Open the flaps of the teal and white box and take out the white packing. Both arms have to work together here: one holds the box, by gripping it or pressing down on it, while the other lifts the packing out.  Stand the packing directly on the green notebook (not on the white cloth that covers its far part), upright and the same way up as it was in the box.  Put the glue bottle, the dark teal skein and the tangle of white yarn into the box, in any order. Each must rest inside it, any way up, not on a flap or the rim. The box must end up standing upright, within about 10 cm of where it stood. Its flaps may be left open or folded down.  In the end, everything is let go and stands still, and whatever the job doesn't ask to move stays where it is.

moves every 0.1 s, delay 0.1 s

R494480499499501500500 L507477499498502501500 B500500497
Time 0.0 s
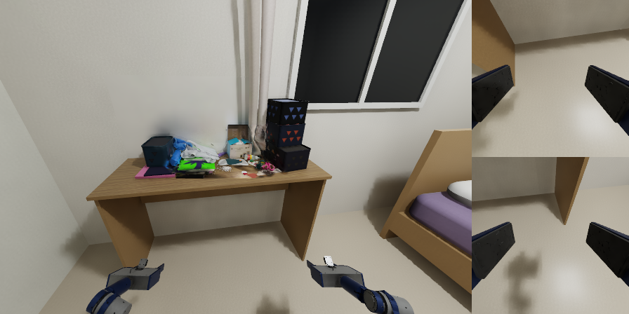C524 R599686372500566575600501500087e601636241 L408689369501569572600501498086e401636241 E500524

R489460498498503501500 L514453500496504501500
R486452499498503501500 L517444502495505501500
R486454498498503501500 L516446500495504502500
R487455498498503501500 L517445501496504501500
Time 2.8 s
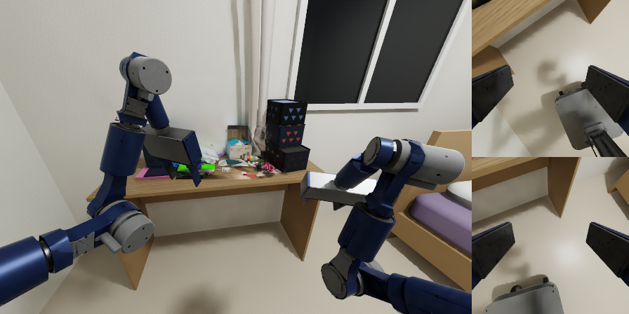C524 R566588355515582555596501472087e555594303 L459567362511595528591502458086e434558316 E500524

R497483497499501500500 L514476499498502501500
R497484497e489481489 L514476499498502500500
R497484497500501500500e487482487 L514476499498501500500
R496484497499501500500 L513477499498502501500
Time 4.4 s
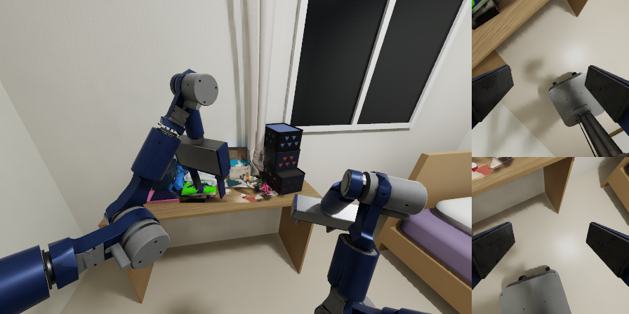C525 R564607347516585550595500469087e552608288 L480578355510598517588499453086e450559306 E500524

L501498501
L501498501
L501498501
L501498501
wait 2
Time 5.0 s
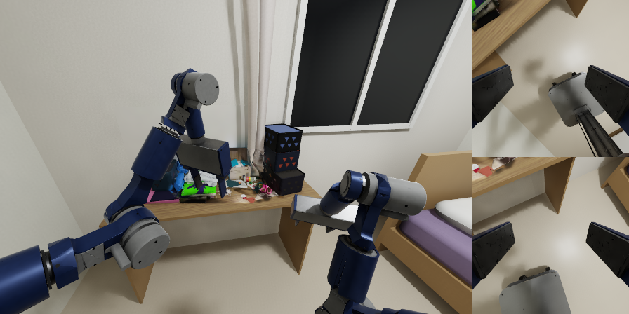C525 R563608348516585550595500470087e552609288 L481578355510598518588499453086e450559306 E500524

B505499502
B510499505
B515498506
B519498507
B521497507
B521497507
B521497507
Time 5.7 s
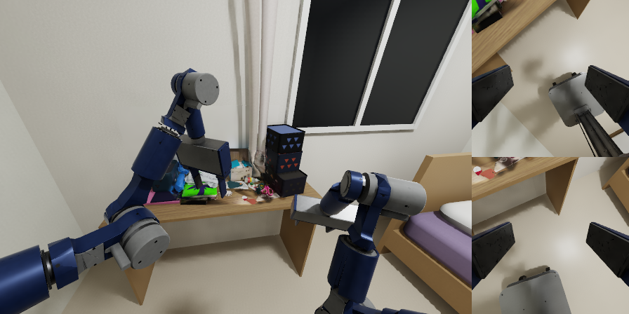C525 R564608349516585550595500470087e553609289 L482578356510598518588499453086e451559307 E500524

B521497507
B521496507
B521496507
B521496507
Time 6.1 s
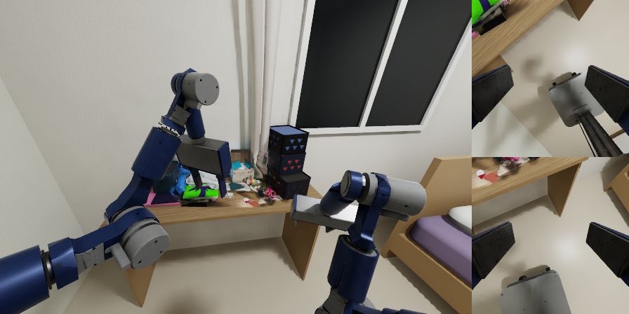C524 R565610348516585550595500470087e554611288 L483580356510598518588499453086e452561306 E500524

B521497507
B521497507
B521497507
B521496507
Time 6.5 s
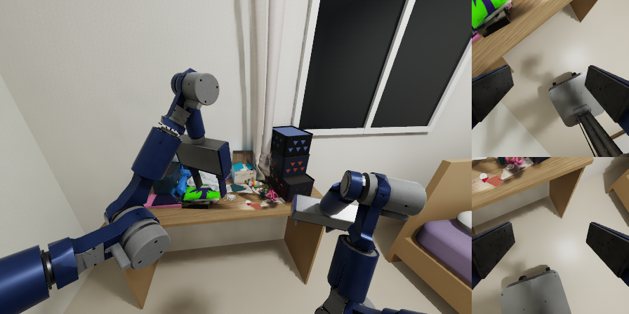C524 R566606347516585550595500469087e554607287 L483577354510598518588499453086e452557305 E500524

B522496508
B522496508
B522497507
B521497507
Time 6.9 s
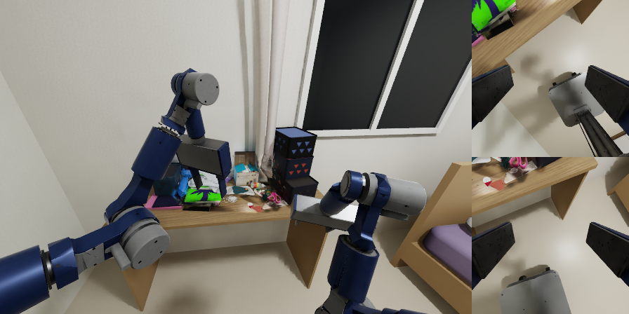C525 R564610349516585550596500470087e553611289 L482581356510598518589499454086e451561306 E500524

B521497507
B521497507
B521496507
B521496507
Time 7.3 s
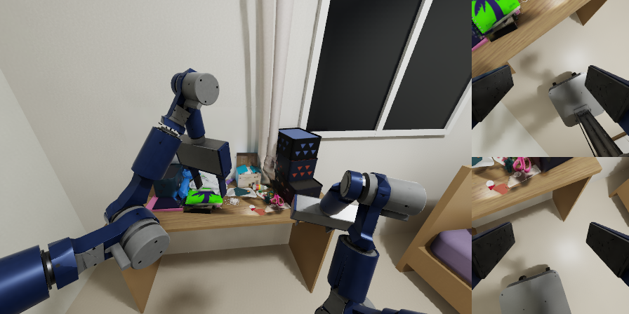C524 R564606349516585550595500470087e553607289 L482577357510598518588499453086e451557307 E500524

B521496507
B521496507
B521497507
B521497507
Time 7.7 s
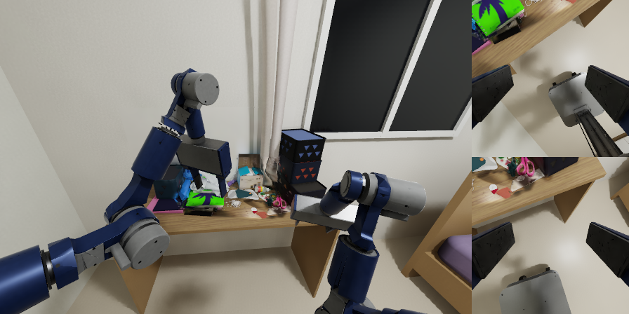C524 R564606352515585550596500471087e553608292 L481577358510598518589499454086e451558308 E500524

B521497508
B521496508
B521496508
B521496507
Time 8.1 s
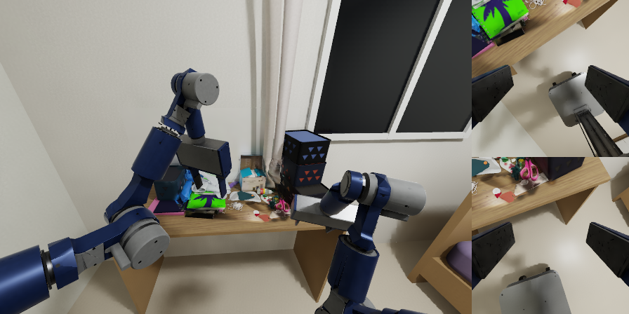C524 R562609353516585550595500469087e550610293 L479579361510598518588499452086e448560312 E500524

B521496507
B521497507
B521497507
B521497507
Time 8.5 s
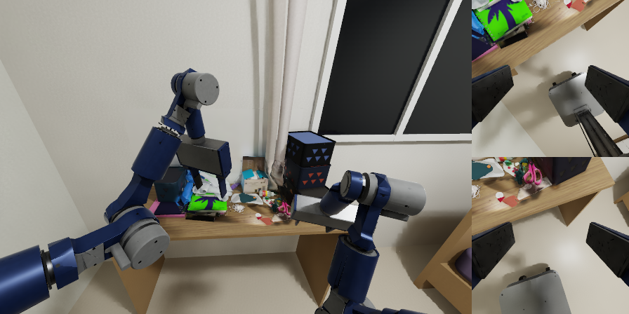C525 R569612350516585550596500470087e558613290 L486582357510598518589499454086e456563307 E500524

B521497507
B521496507
B521496507
B521496507
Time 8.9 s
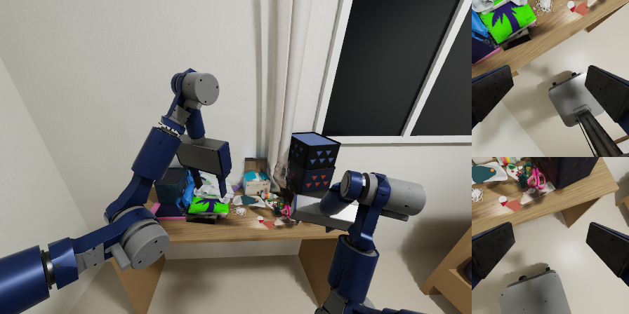C524 R562608349516585550596500471087e551609289 L479579356510598518589499454086e449559306 E500524

B521497507
B521497508
B521497508
B521497507
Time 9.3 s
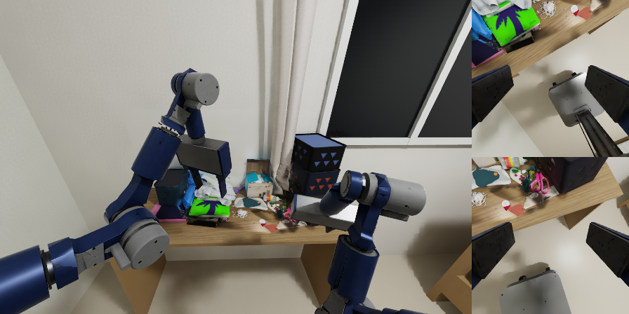C524 R561608348515585550596500471087e550609287 L478579354510598518589499454086e448559304 E500524

B521497507
B521497507
B521497507
B521497507
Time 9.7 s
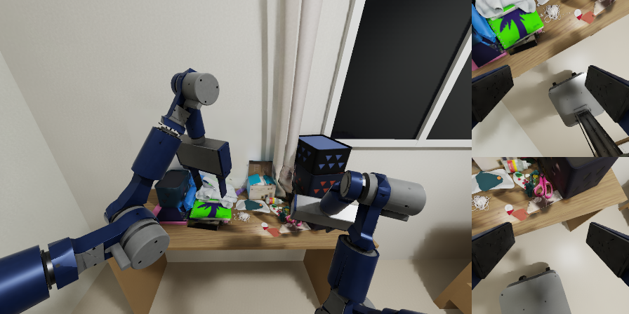C524 R562608348516585550595500470087e551609288 L479579355510598518588499453086e449559306 E500524

B521497507
B521497507
B521498507
B521498508
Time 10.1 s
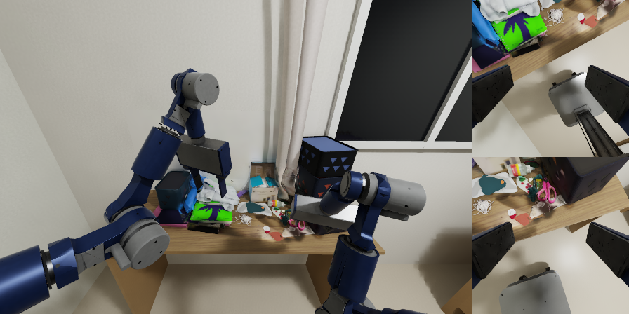C525 R564607350516585550596500470087e553608290 L481577357510598518589499454086e451558307 E500524

B521498508
B522498507
B522498507
B522498507
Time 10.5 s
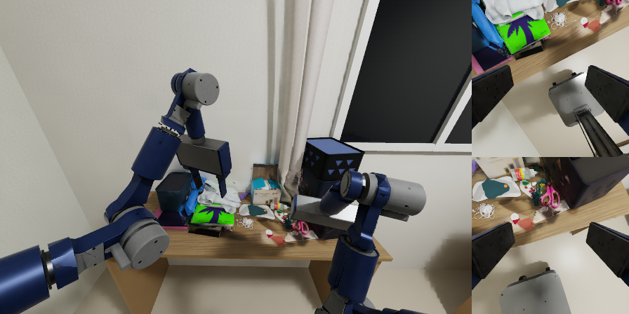C524 R563608350516585550595500470087e552609290 L480579357510598518588499453086e450559308 E500524

B521498507
B521499507
B521499507
B521499507
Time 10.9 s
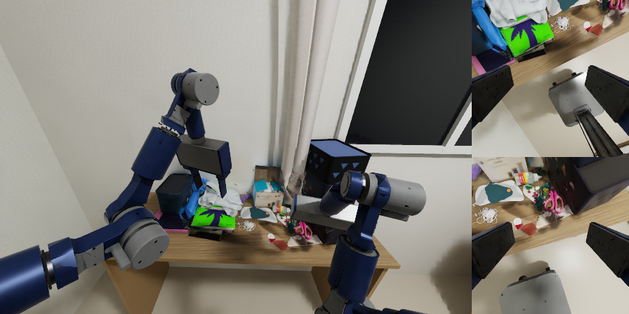C524 R565607351516585550595500470087e554608290 L482578357510598518589499454086e452559308 E500524

B522499507
B522498508
B522498508
B521498507
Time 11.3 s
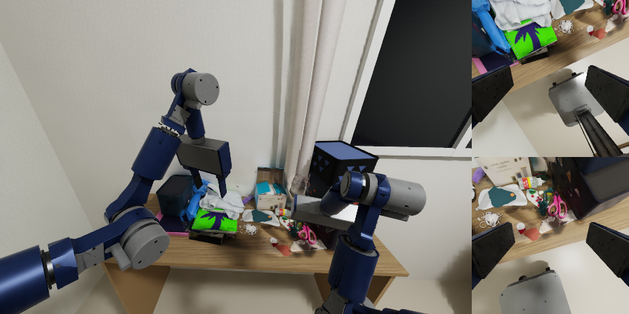C524 R563607352515585551596500471087e553608291 L481578358510598518589499454086e451559308 E500524

B521498507
B521499507
B521499507
B522499507
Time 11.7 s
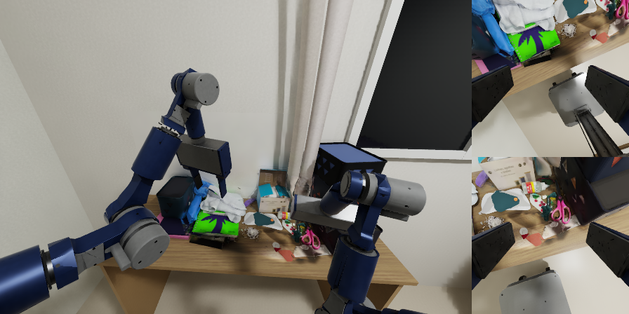C525 R563605349516585550595500469087e551606289 L481576357510598518588499452086e450556308 E500524

B522498507
B522498507
B521498507
B521498507
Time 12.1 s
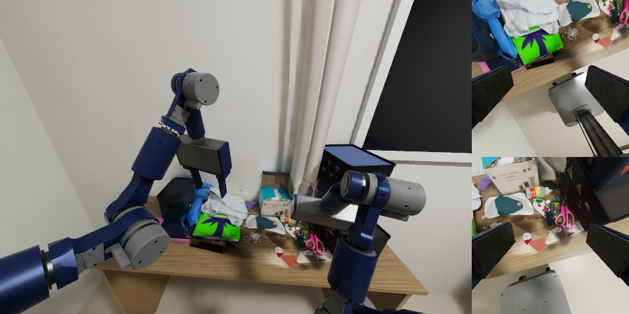C524 R564607351516585550596500470087e553608291 L482578358510598518589499454086e451558308 E500524

B521498508
B521498508
B521498507
B521499507
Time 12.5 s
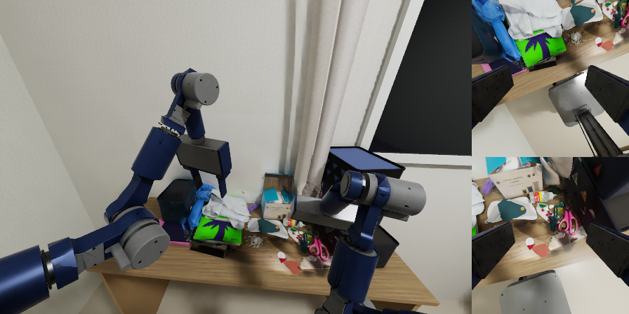C525 R563609352516585550596500470087e552610291 L480580358510598518589499454086e450560309 E500524

B521499507
B522499507
B522498507
B522498507
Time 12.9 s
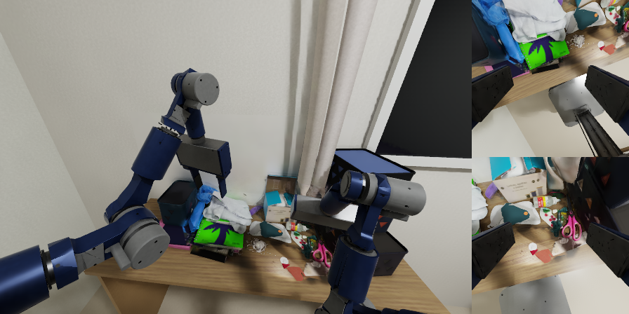C525 R563610346516585550595500470087e552611286 L481581354510598518588499453086e450561304 E500524

B522498507
B521498507
B521498508
B521498508
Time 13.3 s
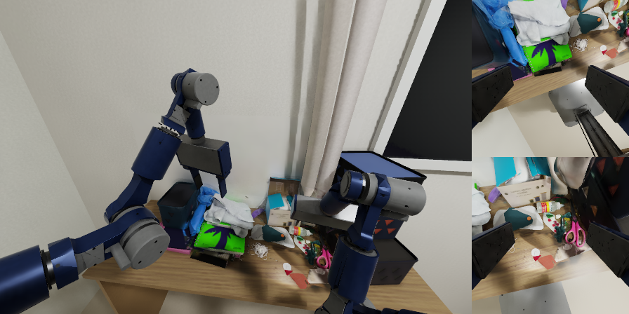C524 R559605351516585550595500470087e548606291 L477576358510598518589499454086e446556308 E500524

B521498507
B522498507
B522498507
B522498507
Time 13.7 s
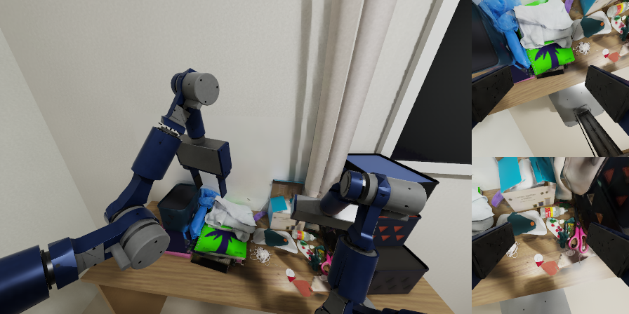C524 R562607354516585550595500470087e551608293 L479578360510598518589499454086e449558311 E500524

B521498507
B521498507
B521498508
B521498507
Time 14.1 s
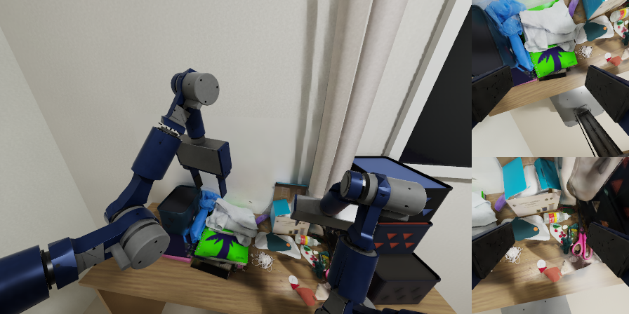C524 R563608351515585551596500471087e552609291 L480578358510598518589499454086e450559308 E500524

B522498508
B522498507
B522498507
B521498507
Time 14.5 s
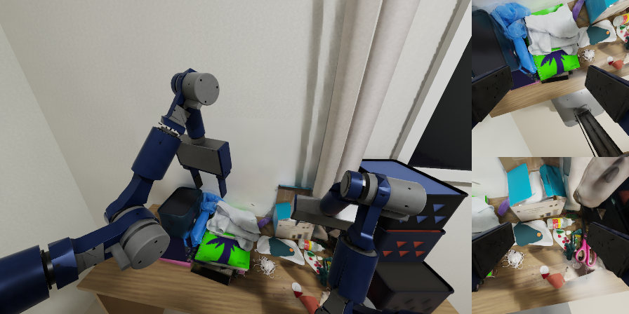C524 R567605350516585550595500470087e555606290 L484576358510598518588499453086e453557308 E500524

B521498507
B516499505
B511500503
B507500502
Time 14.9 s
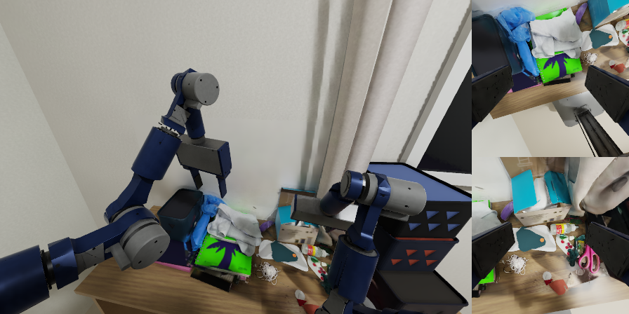C523 R562609352516585550595500469087e551610291 L480580359510598518588499453086e449560310 E500524

hold
hold
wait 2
R499501503500500501500e499499500
R496504511500497503500e499500499
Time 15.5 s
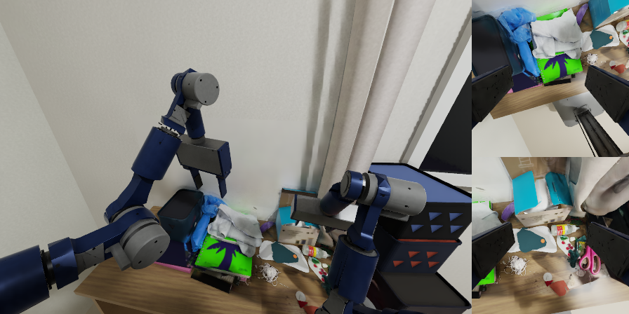C525 R563609348516585550595500469087e552610288 L481580356510598518588499453086e450560306 E500524

R492509521501494506500e499501498
R489512529502493510500e498502498
R488514533503492513500e498502497
R488513534505493515500e499503497
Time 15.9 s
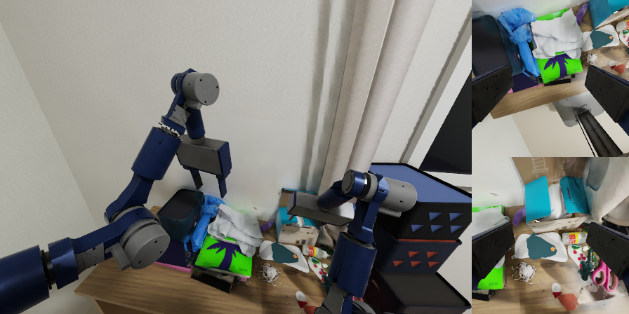C525 R560613358502585553597512477087e551611287 L481580356510598518588499453086e450560306 E500524

R489511532506495516500e499503497
R492508528506497515500e499502498
R496505522505499512500e500502499
R499502513503500507500e500501500
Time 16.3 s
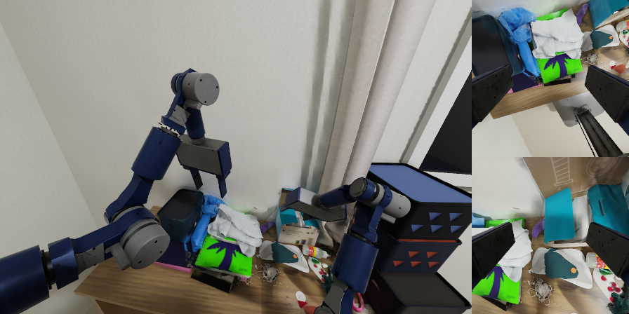C525 R556617371481578560593534486087e551613286 L481580356510598518588499453086e450560306 E500524

R500501505e500499500
hold
hold
hold
